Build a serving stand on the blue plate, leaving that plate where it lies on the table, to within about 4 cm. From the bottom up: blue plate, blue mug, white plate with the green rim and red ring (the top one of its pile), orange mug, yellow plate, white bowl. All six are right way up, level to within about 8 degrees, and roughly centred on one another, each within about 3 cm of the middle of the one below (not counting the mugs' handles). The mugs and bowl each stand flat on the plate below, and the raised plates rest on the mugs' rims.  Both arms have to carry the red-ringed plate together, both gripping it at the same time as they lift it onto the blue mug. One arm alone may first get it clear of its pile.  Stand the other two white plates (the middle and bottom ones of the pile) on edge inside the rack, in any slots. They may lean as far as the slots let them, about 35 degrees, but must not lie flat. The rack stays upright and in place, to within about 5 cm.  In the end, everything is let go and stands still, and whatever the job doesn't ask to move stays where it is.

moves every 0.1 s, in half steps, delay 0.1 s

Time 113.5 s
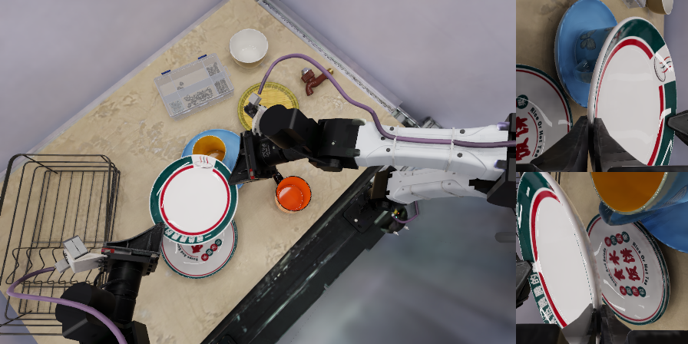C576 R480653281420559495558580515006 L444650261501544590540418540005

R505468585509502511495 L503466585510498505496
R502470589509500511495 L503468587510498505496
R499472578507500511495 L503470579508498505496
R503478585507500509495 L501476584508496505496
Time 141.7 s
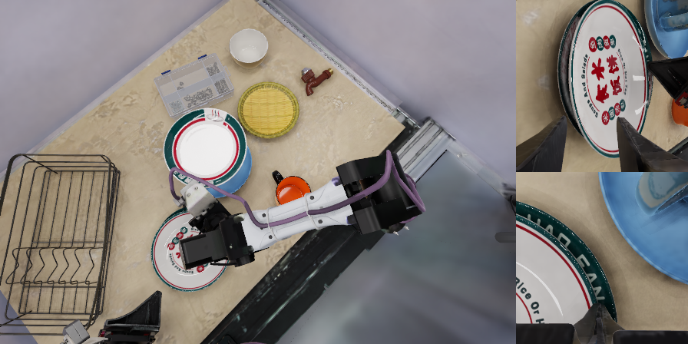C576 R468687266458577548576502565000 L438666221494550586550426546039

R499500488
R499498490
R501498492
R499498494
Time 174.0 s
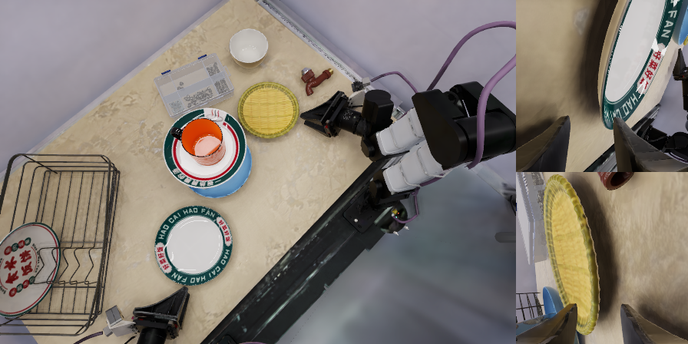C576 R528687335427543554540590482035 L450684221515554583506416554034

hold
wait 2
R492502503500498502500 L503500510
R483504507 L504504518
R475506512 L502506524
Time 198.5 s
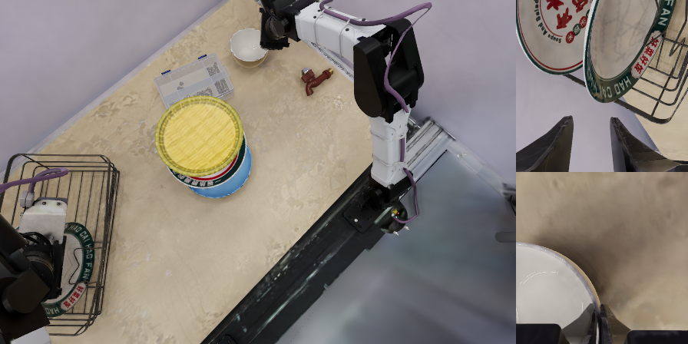C576 R504683390482581555598520501005 L397632233441581505581558503029

R493442511511502507496
R493452511509502507496
R496474506506500504496
hold
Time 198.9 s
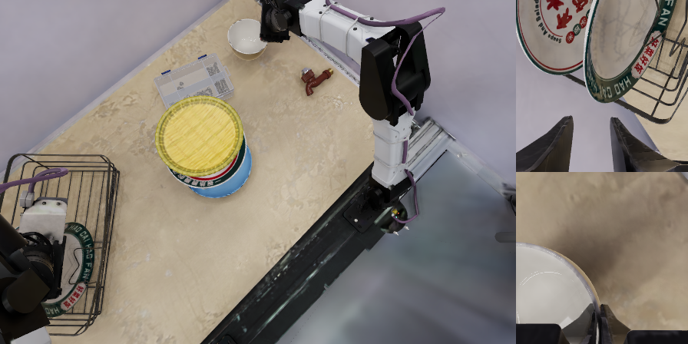C576 R503674392480578559597524502005 L397632233441581505581558503029

R500516500
R500518498
R500518498
R500518498
R500518498
R500518498
R500516498
R500518498
R500516498
R500516498
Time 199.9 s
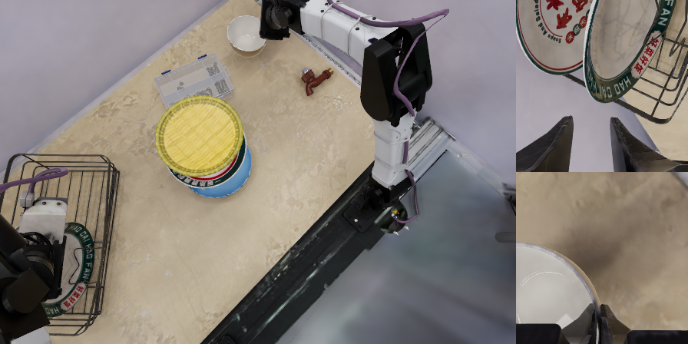C576 R503673392479577560597524502005 L397632233441581505581558503029

R502514498
R502508498
R500504498
hold
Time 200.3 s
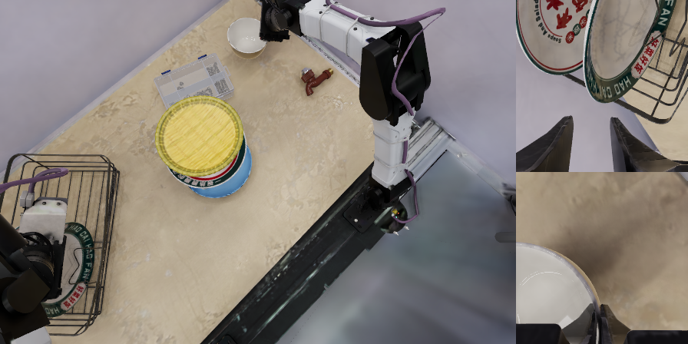C576 R503675392480578559597524502005 L397632233441581505581558503029

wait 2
R504480482500496500496
R505460464500492500496
R509426437500484498496
R513380417504476500496
R508376432506480503496
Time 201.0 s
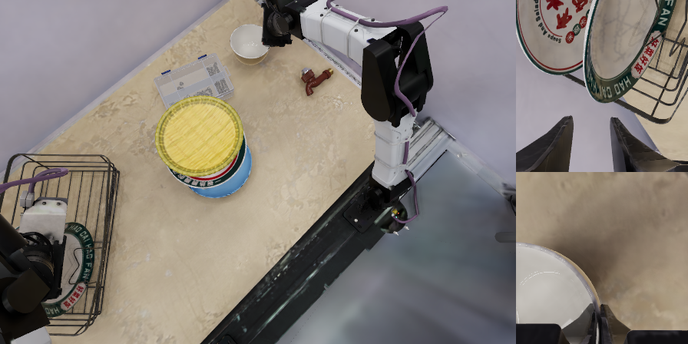C576 R506676388481580557598521503005 L397632233441581505581558503029

R503366422508476505496
R504378410502474500496
R508388388496470496496
R509380374495468494496
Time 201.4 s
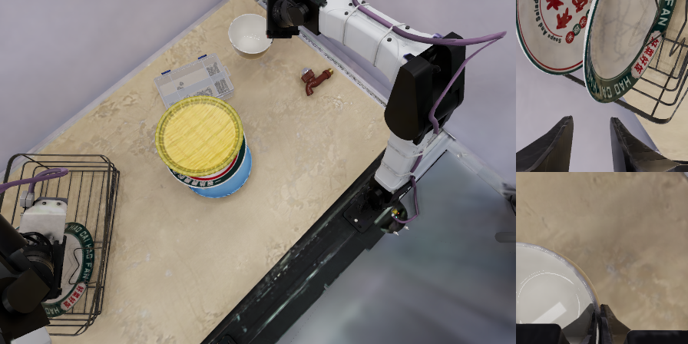C576 R506657379473576559596524513005 L397632233441581505581558503029

R503370372496466496496
R501364374498466496496
R501360378500468498496
R504394408500476498496
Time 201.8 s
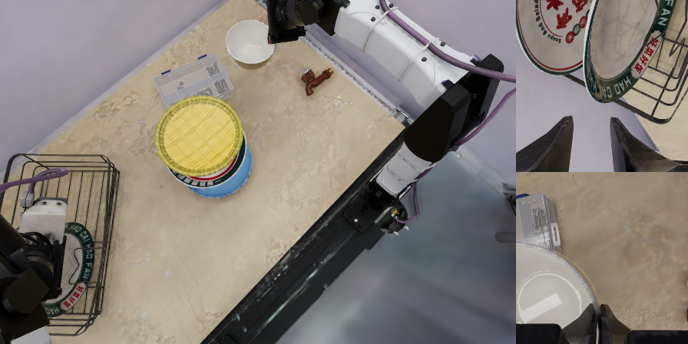C576 R505642363466578553594522527005 L397632233441581505581558503029

R510400403498476498496
R501410394496476496496
R489406373497474494496
R469412371498474498496
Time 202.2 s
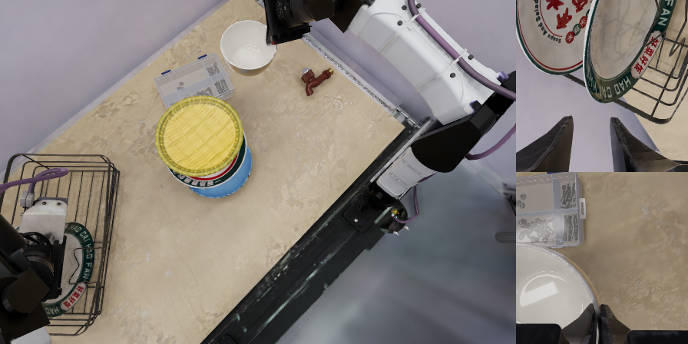C576 R502629352461578549590521538005 L397632233441581505581558503029

R468428383500478498496
R474450401498486496496
R492466435498494496496
R483476442498496496496
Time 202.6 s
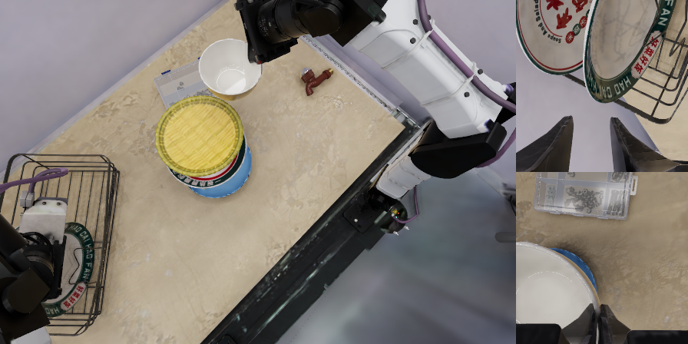C576 R493619334453577543583521552005 L397632233441581505581558503029

R473486445499496494496
R457488436499494494496
R465488445498496496496
R466492447498496498496
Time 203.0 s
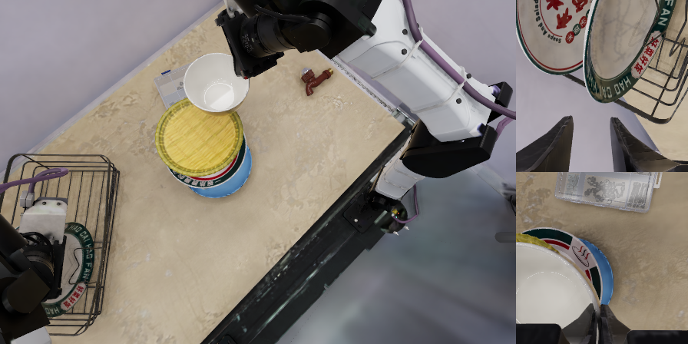C576 R486617325451578540580520557005 L397632233441581505581558503029

R468494449500498498496
R460494446500496498496
R456508446500494498496
R466518455500494498496
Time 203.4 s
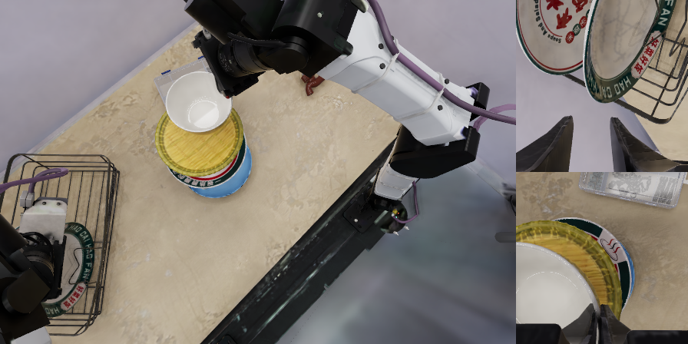C576 R479618317450578537576520561005 L397632233441581505581558503029

R484518475
R493524491
R498522500504504502496
R500518502504504504496
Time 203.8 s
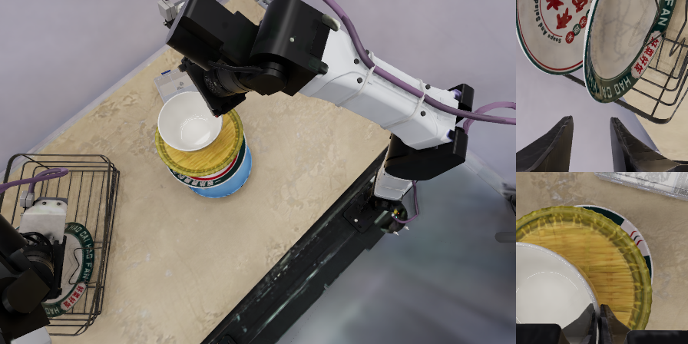C576 R475624312451581534575518564005 L397632233441581505581558503029

R504502498505502508496
R504478498505502512496
R506476499505502510496
R506482499505502508496
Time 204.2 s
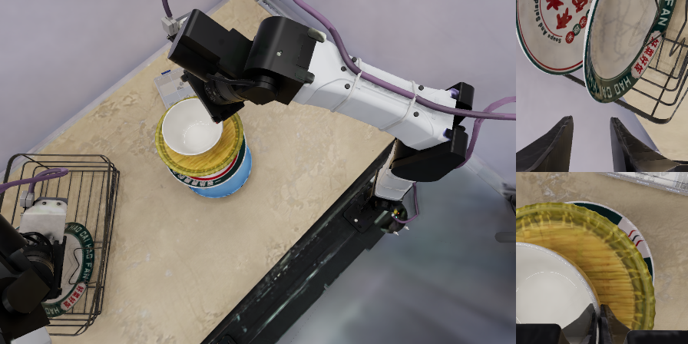C576 R474630312452581534575518563005 L397632233441581505581558503029

R506490499503502506496
R510494497503502506496
R510494497
R510494497
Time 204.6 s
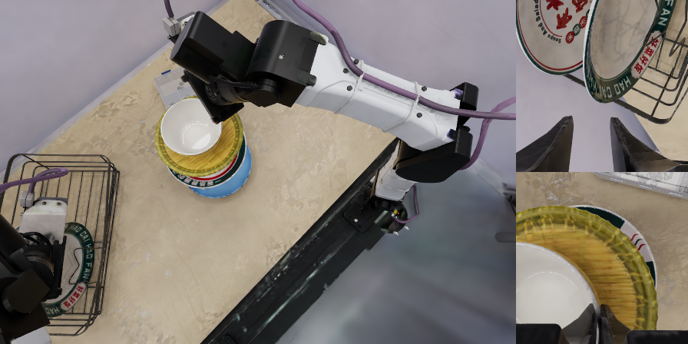C576 R474630312450580535575519563005 L397632233441581505581558503029

R510494497
R510494497
R510494497
R510494497
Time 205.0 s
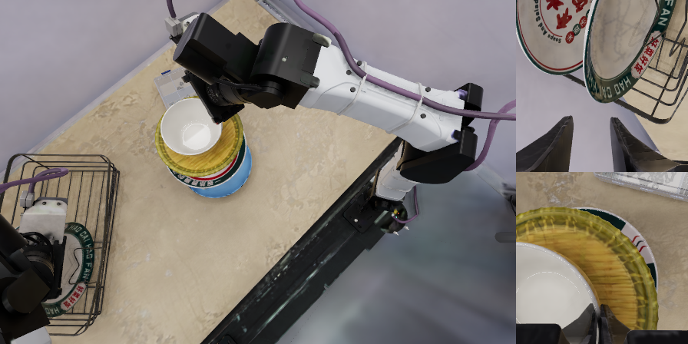C576 R474630312449579535575520563005 L397632233441581505581558503029

R510494497
R510496497
R510496499
R508496499
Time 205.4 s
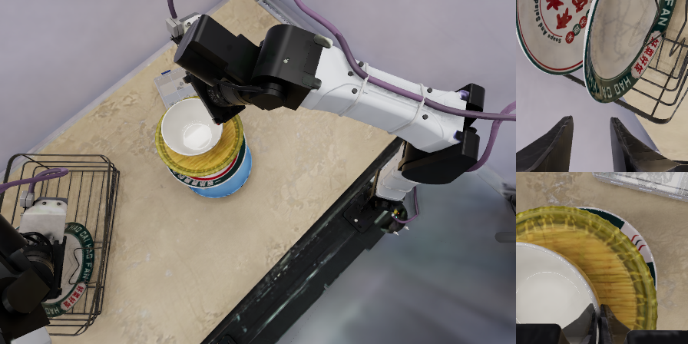C576 R474630312449578536575520563005 L397632233441581505581558503029

R504496500
hold
hold
hold
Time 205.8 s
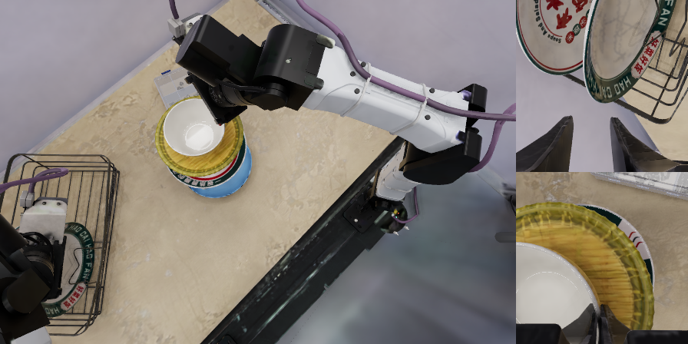C576 R475630312450579536575519563005 L397632233441581505581558503029

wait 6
R498496500500500500532
R498496500500500502532
R498498502500500502527
R500510500
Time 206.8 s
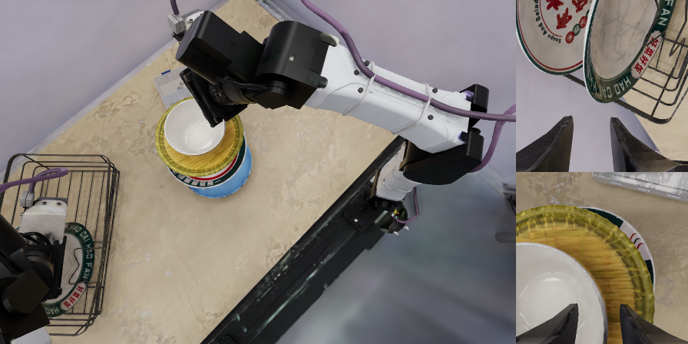C576 R475628312449578536575520563035 L397632233441581505581558503029

R500516500
R498516498
R498516500
R500512500
R500508500
R504490496
R507472493
R513448491
R517436489499500494500
